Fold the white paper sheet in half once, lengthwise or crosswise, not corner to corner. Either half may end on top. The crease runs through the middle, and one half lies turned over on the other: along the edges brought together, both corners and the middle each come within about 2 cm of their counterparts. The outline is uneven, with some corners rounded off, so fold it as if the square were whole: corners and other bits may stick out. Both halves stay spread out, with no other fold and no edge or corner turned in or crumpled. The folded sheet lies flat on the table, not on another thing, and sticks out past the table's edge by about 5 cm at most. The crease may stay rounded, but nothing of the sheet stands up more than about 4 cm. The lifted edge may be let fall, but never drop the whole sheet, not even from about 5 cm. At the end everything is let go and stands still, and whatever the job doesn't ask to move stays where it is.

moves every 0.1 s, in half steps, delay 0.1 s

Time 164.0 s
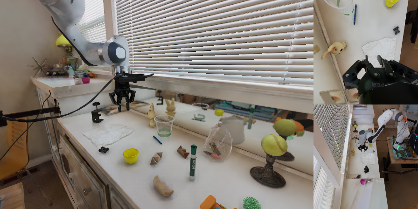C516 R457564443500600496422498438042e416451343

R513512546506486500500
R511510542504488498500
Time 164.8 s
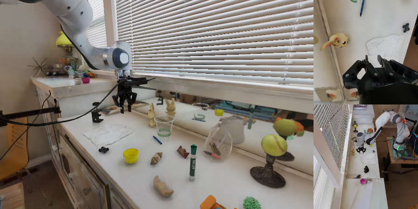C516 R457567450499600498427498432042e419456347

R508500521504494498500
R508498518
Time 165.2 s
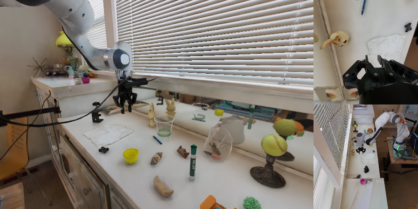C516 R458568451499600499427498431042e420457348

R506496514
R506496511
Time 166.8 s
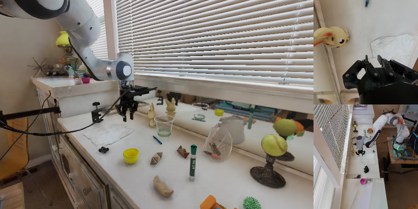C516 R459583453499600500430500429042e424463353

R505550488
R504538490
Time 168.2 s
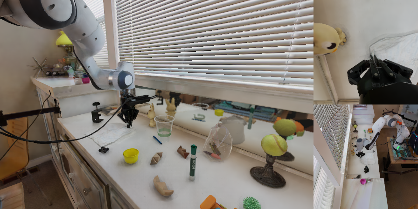C516 R460591453500600501429500430009e425466355

R498514487
R498514487
R498514487
R498490487
R498466487
R498438487
R498408487499502499492
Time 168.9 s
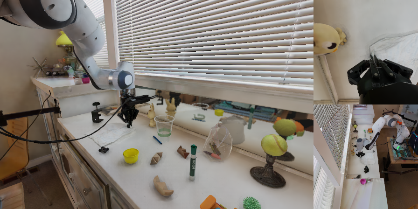C516 R460590453500600501429501430009e425466355

R496390486
R493382483499502499492
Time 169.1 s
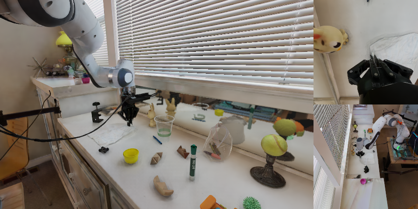C516 R461584454501600501429502430009e424464353

R488408484
R483440483
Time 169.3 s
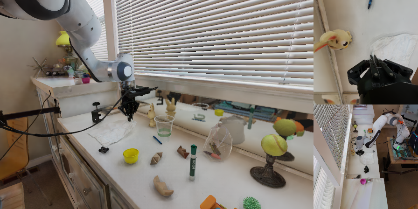C516 R462577454503600502429503430009e423461351

R482466481
R482482481498502506492
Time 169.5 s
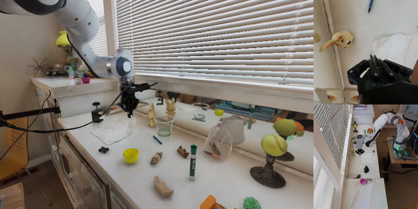C516 R462575454504600502429504430009e422460351

R483484483498504506492
R485480484498504506492
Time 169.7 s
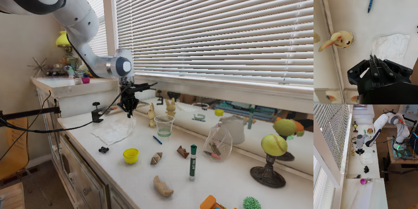C516 R461576453503600502429503430009e422460350

R488478487
R491480489
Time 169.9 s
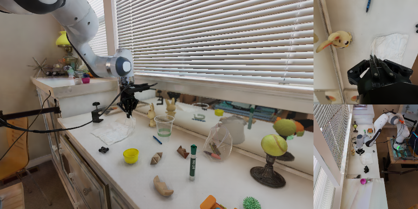C516 R460575452502600501428502431009e422459350

R494488492
R497496495
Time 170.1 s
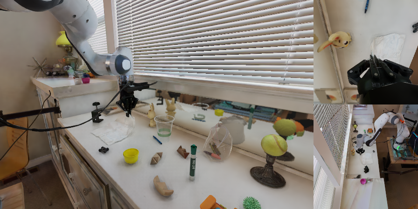C516 R460573452501600501428501431009e421458349

hold
R501506501
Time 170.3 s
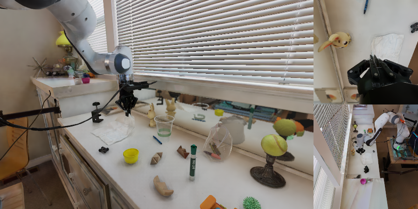C516 R459572451501600500428501431009e421458349

R503504503
R502502504
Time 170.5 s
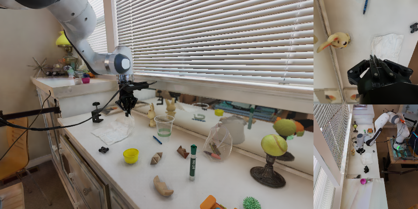C516 R459573451501600500428501431009e421458349

R503502505
R502502507
R502502507
R502502507
R503502505
R499478501505498494492
R494454498508498491492
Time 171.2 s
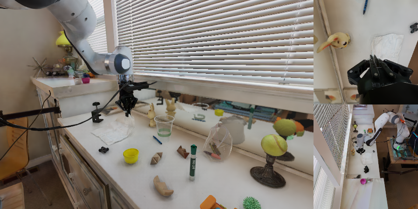C516 R459573451501600500428501431009e421457348

R485432487515498484492
R476416470520500478492
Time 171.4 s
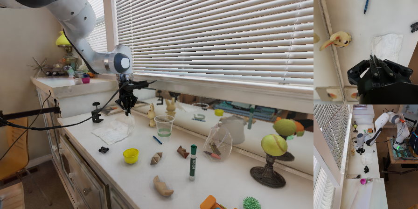C516 R459569452502600503428504431009e419456347

R457428446522500472492
R442444424525500469492
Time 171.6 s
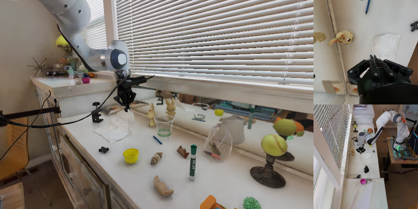C516 R458563452508599509429512431009e416451343

R430474411522500472492
R423496403518502476492
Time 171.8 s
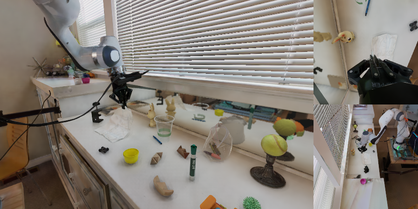C516 R453561448515598516430521432009e411446337

R428518404513502482492
R434532409510502485492
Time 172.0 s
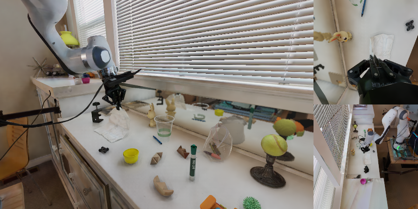C516 R447562442519596519431526433009e407443332

R440538417511500488492
R442540421509500490492
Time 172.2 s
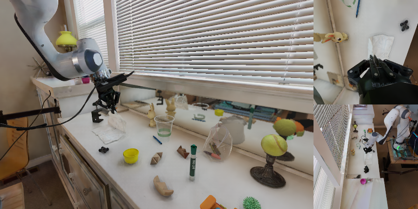C516 R442566437522596520431530433009e404441329

R440536423509500492492
R439528427509500492492
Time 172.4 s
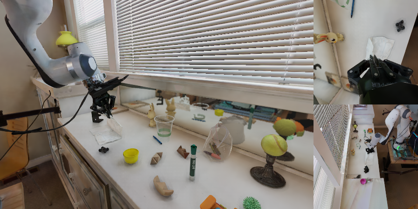C516 R438569433524594522432533434009e403440327

R451522438505502494492
R452530439505502494492
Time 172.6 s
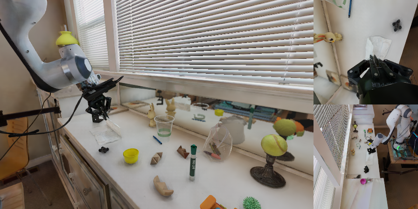C516 R434570429526593525433536435009e401439325

R460534443508502494492
R463528454511500494492
